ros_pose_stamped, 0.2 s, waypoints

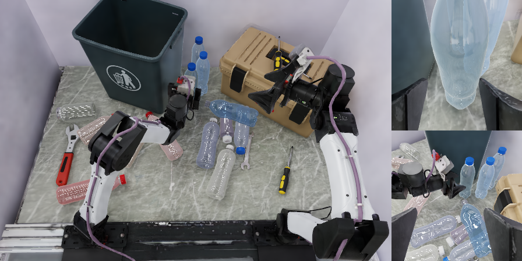R 330 -194 370, 61 79 -11, 79 -61 0, 87. L 516 12 113, 98 -19 -8, -20 -98 -4, 67. Camera -175 14 957, 52 -3 -85, -2 -100 3
right_pose: {position: {x: 0.3295, y: -0.1942, z: 0.3698}, orientation: {x: -0.669, y: -0.326, z: -0.600, w: 0.295}}
right_gripper: {position: 0.0869}
left_pose: {position: {x: 0.5159, y: 0.0124, z: 0.1132}, orientation: {x: 0.730, y: -0.086, z: 0.676, w: 0.053}}
left_gripper: {position: 0.0674}

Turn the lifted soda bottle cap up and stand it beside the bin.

right_pose: {position: {x: 0.3291, y: -0.1935, z: 0.3697}, orientation: {x: -0.667, y: -0.331, z: -0.598, w: 0.298}}
right_gripper: {position: 0.0884}
left_pose: {position: {x: 0.4744, y: 0.0132, z: 0.1695}, orientation: {x: 0.710, y: -0.069, z: 0.698, w: 0.067}}
left_gripper: {position: 0.0681}
